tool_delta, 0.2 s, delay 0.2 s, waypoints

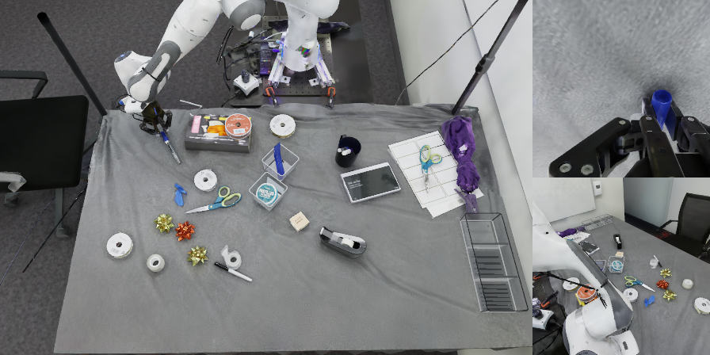R -392 1377 881, 24 91 -33, 86 -5 51, 16. Camera 1392, 0 89 45, 100 0 0

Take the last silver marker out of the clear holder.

R493487501504495498484
